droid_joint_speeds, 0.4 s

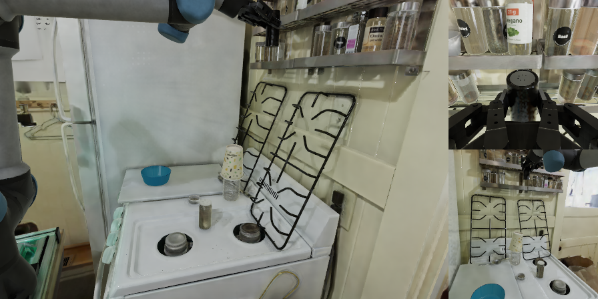R joints -186 -84 81 -156 -95 2, 706 41 619, 92 -19 -34, -20 -98 0, 36. Camera 234 -558 478, 47 83 -31, 88 -48 5

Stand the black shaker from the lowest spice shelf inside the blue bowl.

[0.00, 0.00, 0.01, -0.01, 0.00, 0.00, 0.99]
